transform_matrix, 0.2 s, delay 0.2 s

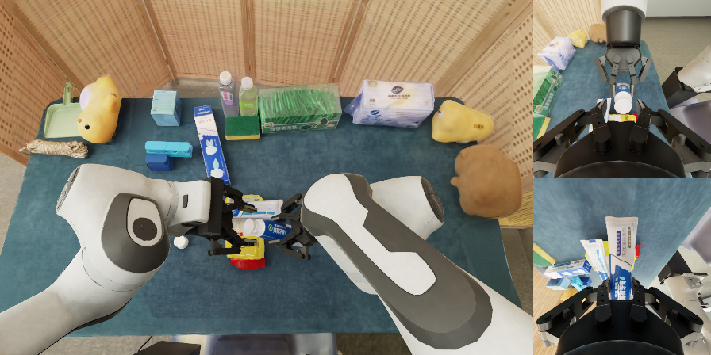R 386 -38 178, -5 64 -76, -100 -8 0, 38. L 386 21 221, 5 -70 -71, -100 -8 0, 57. Camera 263 -20 831, 35 2 -93, 8 -100 1
right matrix: 0.061 -0.997 -0.051 0.386 -0.762 -0.079 0.642 -0.038 -0.644 -0.001 -0.765 0.178; gripper: 0.038
left matrix: 0.060 -0.997 0.055 0.386 -0.708 -0.081 -0.701 0.021 0.703 0.003 -0.711 0.221; gripper: 0.057

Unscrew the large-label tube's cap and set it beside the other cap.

right matrix: 0.061 -0.997 -0.050 0.386 -0.763 -0.079 0.642 -0.037 -0.644 -0.001 -0.765 0.178; gripper: 0.000
left matrix: 0.060 -0.997 0.058 0.383 -0.702 -0.083 -0.707 0.021 0.709 0.002 -0.705 0.224
